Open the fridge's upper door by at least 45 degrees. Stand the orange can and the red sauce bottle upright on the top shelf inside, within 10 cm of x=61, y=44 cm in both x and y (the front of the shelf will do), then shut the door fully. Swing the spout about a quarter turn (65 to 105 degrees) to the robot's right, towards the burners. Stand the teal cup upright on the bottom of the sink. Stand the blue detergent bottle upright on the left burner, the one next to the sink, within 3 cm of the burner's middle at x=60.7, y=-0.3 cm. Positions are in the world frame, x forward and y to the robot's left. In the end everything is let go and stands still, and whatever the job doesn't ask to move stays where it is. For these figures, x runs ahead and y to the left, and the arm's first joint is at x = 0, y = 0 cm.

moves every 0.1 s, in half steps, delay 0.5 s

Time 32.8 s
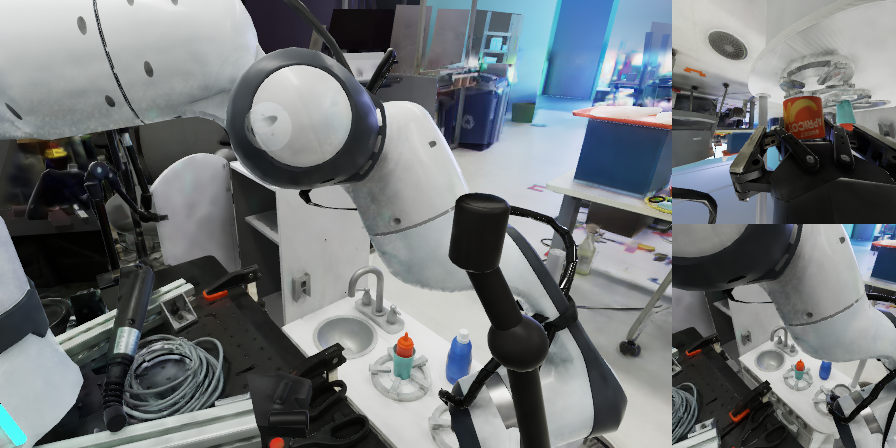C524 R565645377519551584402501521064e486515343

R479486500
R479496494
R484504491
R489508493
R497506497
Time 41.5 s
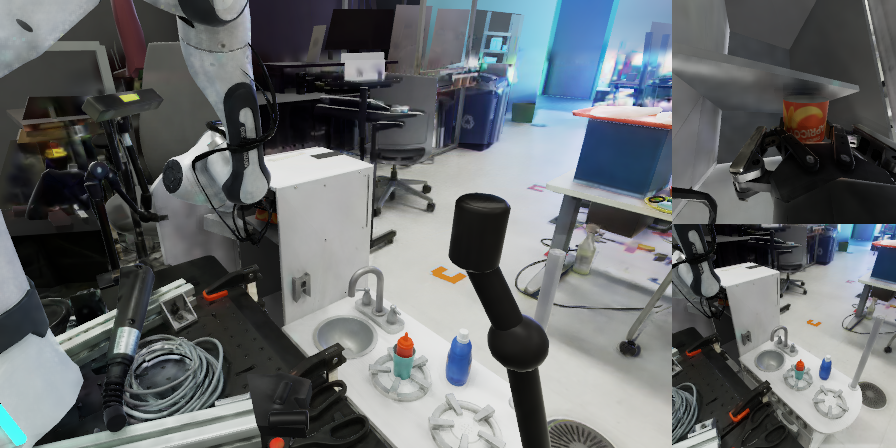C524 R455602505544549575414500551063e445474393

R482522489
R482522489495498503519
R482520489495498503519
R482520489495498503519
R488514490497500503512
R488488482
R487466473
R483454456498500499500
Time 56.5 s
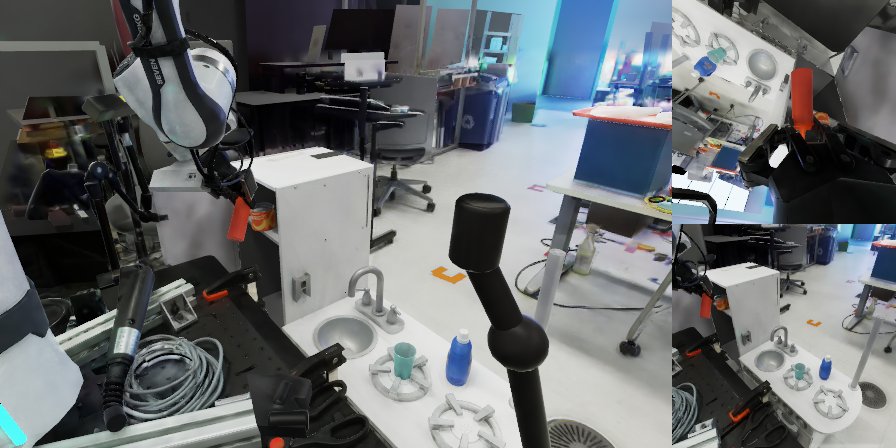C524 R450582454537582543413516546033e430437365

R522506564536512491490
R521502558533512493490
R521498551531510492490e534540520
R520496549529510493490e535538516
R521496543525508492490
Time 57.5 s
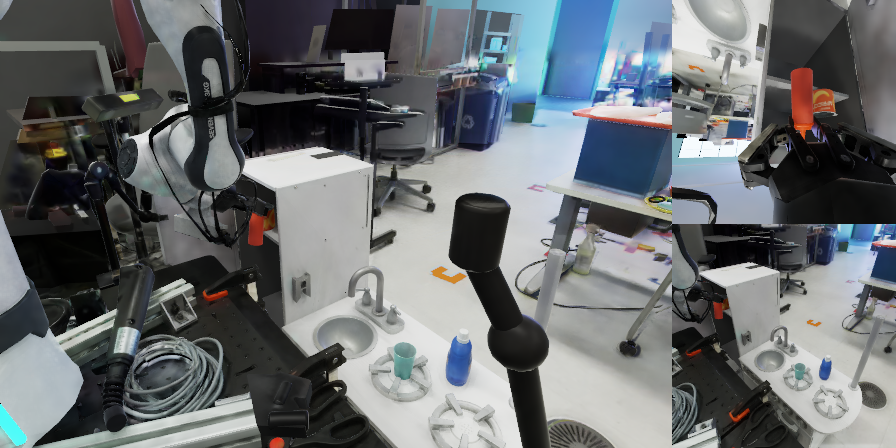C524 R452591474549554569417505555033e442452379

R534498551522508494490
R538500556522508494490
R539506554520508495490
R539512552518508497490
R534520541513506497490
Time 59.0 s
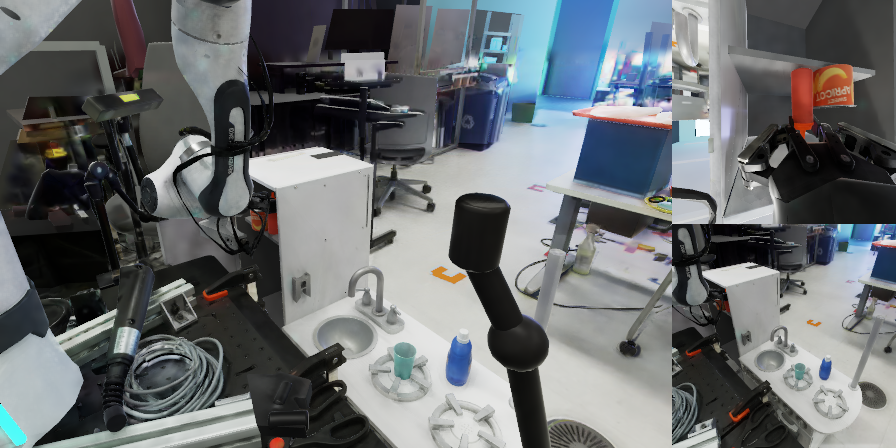C524 R459592491555534576419501559033e450468386

R504502499
hold
hold
hold
hold
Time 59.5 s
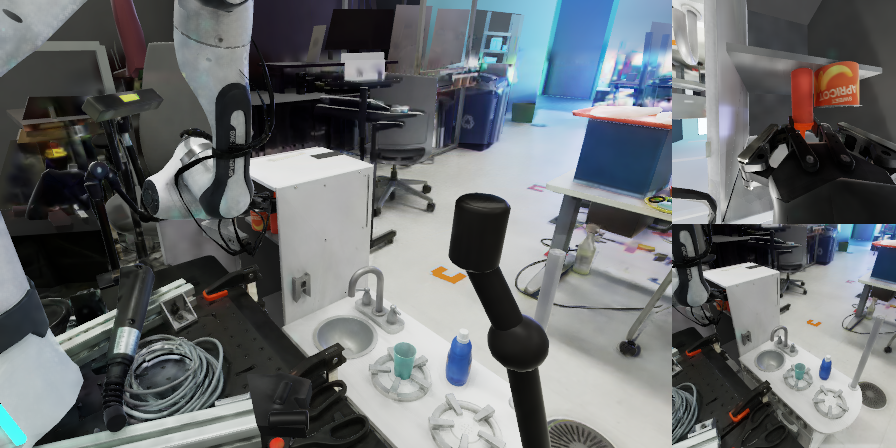C524 R461592491557532575420500560033e451469387

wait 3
R496502499
R496502499
R496502499499500502518
R496502499499500502518
R496502499499500502518
R498500499500500500511
R489488487
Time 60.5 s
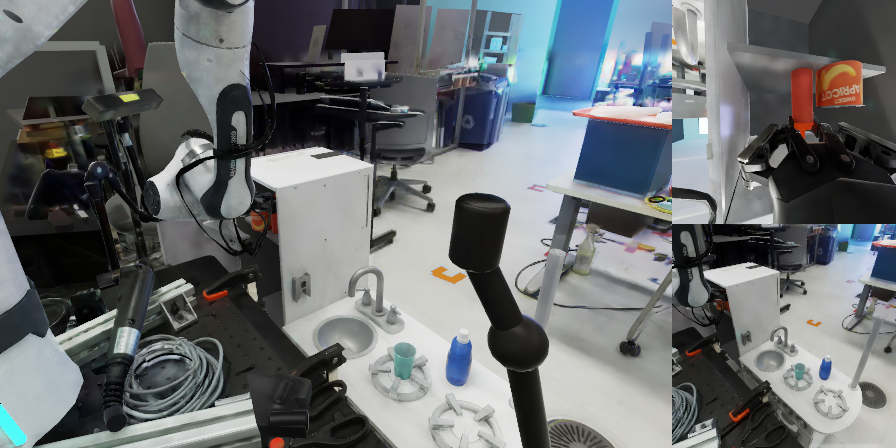C524 R461592491557532575420500560033e451469387

R481480472500500500500
R473476455495500505500
R468468443492500508500
R471464440487500511500
R478464438481500516500
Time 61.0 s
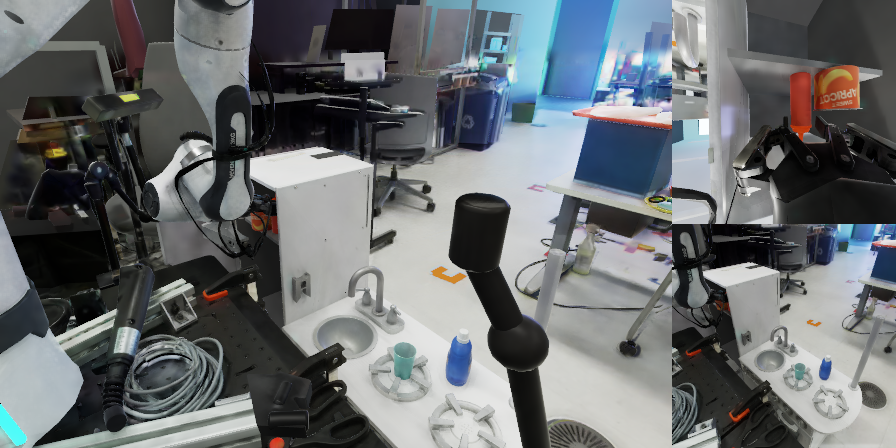C524 R460594491557533575420500560052e450469387

R484468438476498518500e507430436
R488470437471498521500e513434431
R491474435469498523500
R491476435467498522500
R488472437464496523500
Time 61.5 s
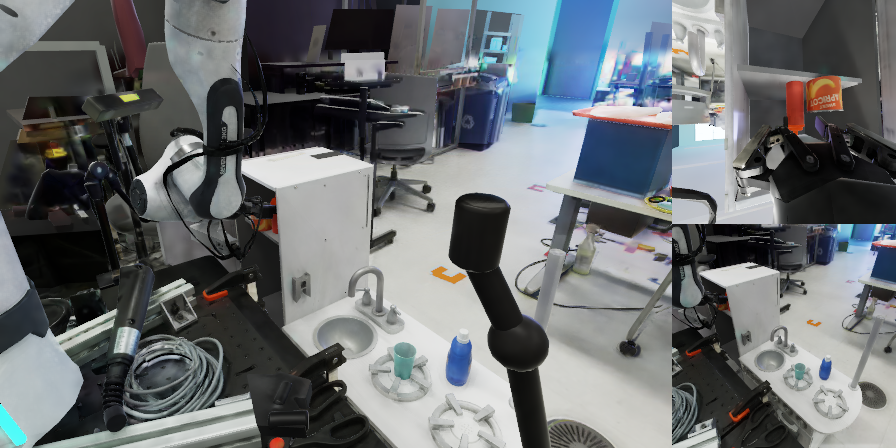C524 R454594484553540575419498558052e450465384

R486466438463494523500
R485456440461494522500
R487446440461494522500
R490434445462496518500
R495428449464496517500
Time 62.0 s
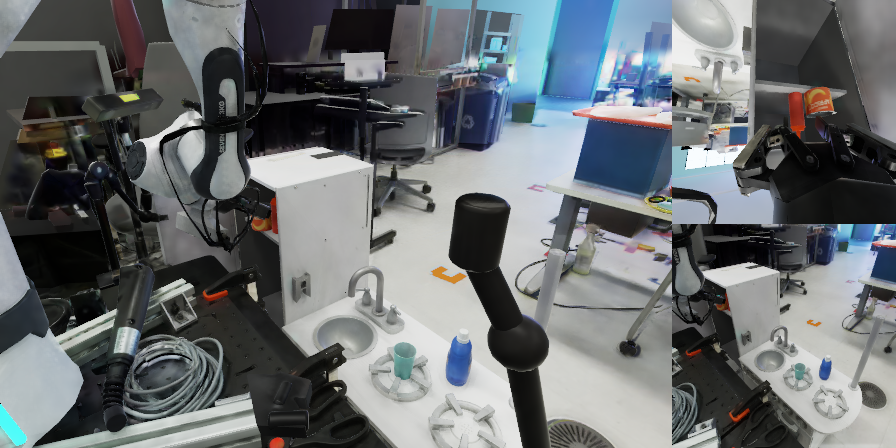C524 R451593474543561566418495557052e450456375

R500422456468496512500
R499422458471496507500
R499418458472496503500
R497416458475496499500
R500410456474496497500
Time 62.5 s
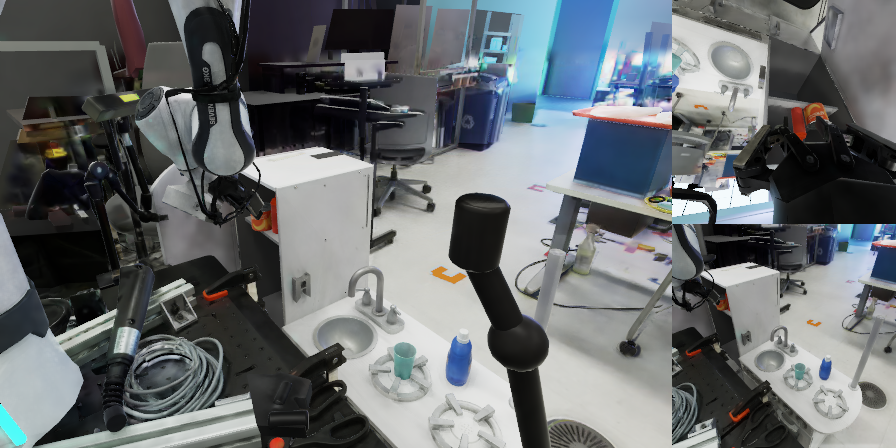C524 R447588464529582549418495557051e446447368

R502406455474498495500
R504410455477498494500
R509420453478498490500
R510448455482496489500
R511472460488496492500
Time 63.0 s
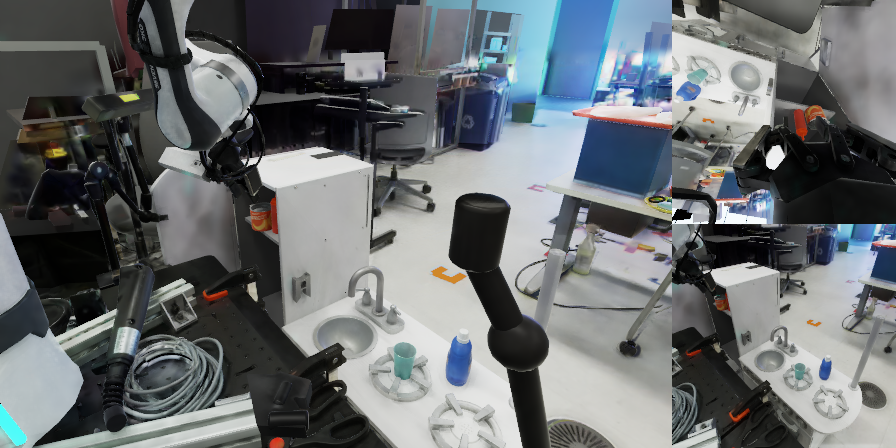C524 R447576460523591534418499557051e436437361

R509488467491498495500
R509498474493498496500
R508498479492498498500
R505498483495498496500
R506496487
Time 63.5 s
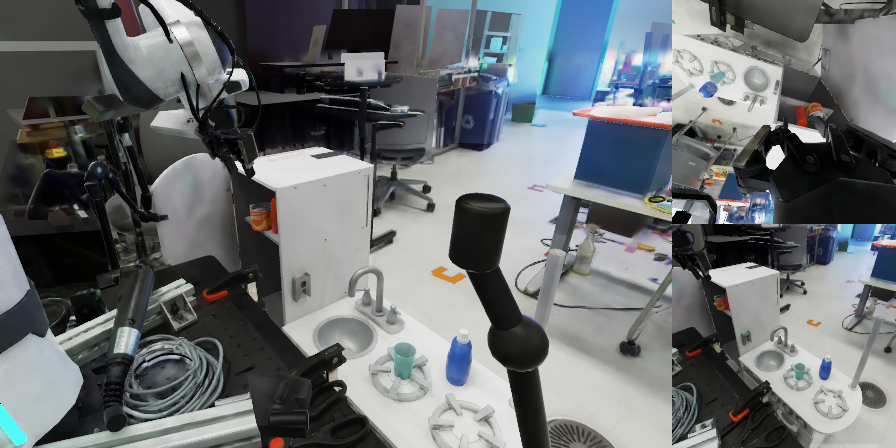C524 R447563458525593526418506557051e425430354

R503494490
R502496494
R501496498
hold
hold
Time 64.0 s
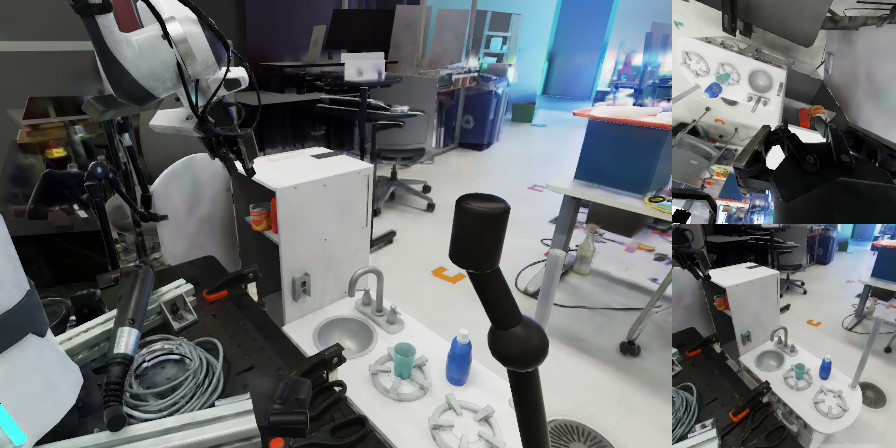C524 R448563455525594524418508556051e423429352

hold
hold
hold
R503528505501504502474
R506552510503508503474
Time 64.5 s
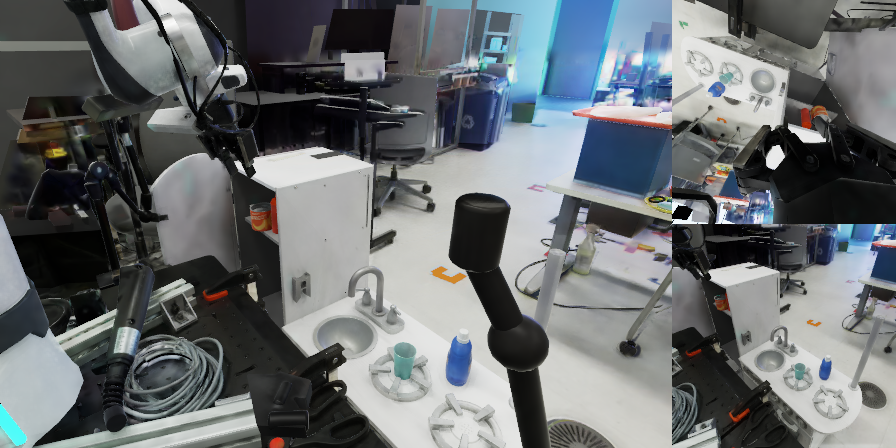C524 R448562454526594523418509556051e421429352

R508592523509510505478
R505624541515510506487
R498636562519506505500
R490640574523500506500
R484628581526494505500
R483618584528490504500
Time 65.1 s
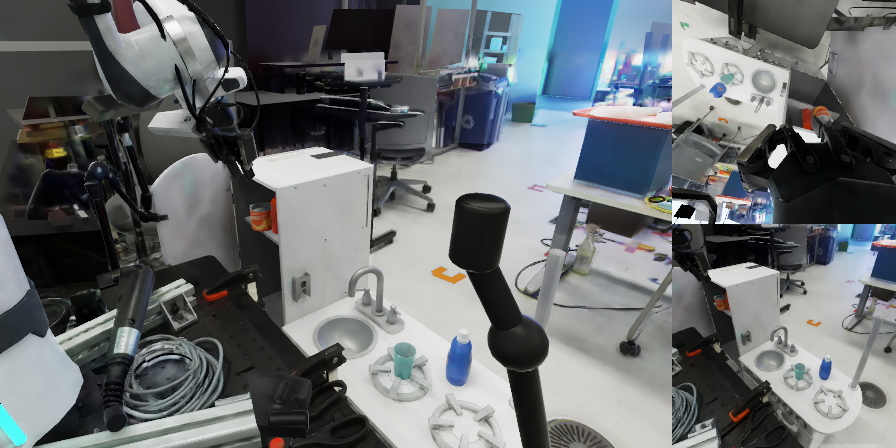C524 R449566453528593523419510558029e425431354

R479612590531484500500
R478610594535480495500
R474610601536476489500
R467608605537474487500
R461596597532476490500
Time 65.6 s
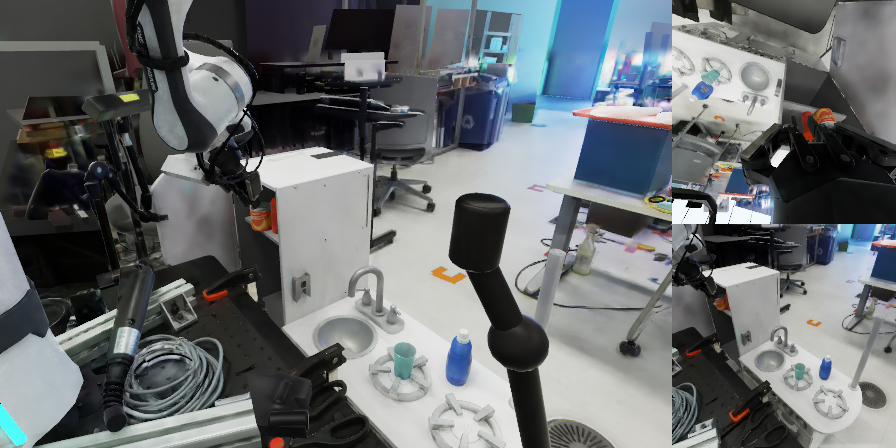C524 R450585461530589535419504559025e440443367

R460586584527480493500
R465572565519486497500
R470562550513488497500
R479548540508492500500
R488536536506494502500
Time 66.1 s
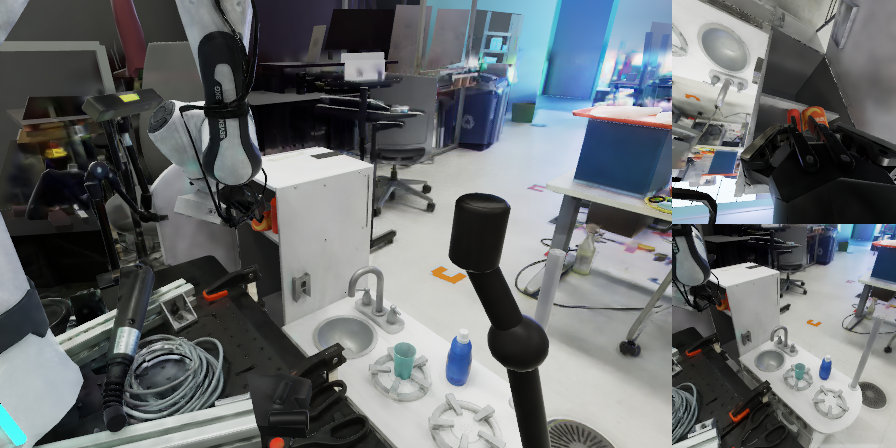C524 R448599477532576557412502547025e450458378

R493528533503496503500
R497526532503494503500
R496528530501494502500
R494532528499494504500
R493534525497492503500
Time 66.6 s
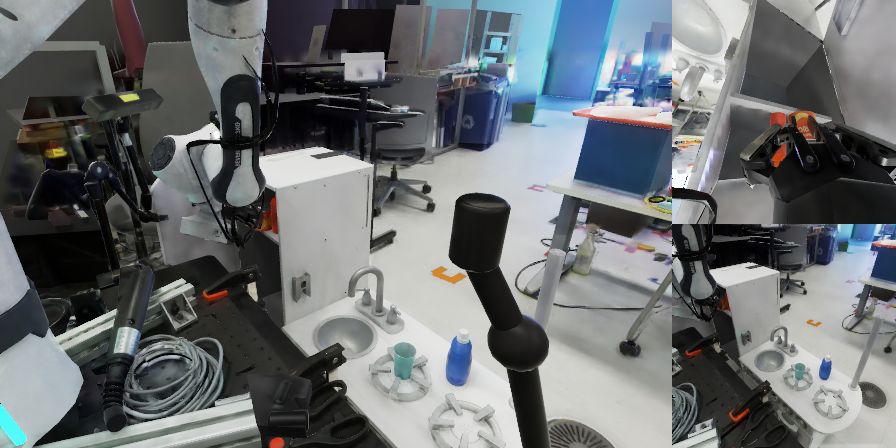C524 R445606486531570564409501542025e454468384

R493536525497492503500
R491538516497494503500
R490538508495494503500
R488540499495494503500
R487538494495494505500e503524513
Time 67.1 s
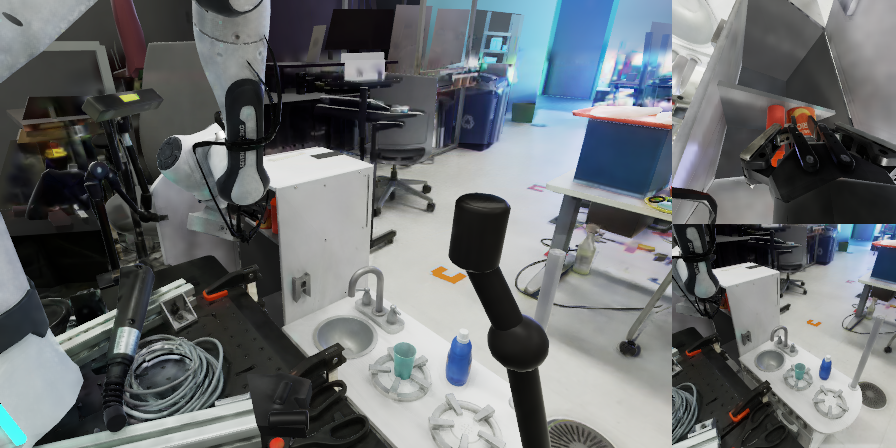C524 R448605492532568566410501543025e454471385

R488538492495494505500
R486536492495494505500
R489532495495494503500
R492522498
R493510502
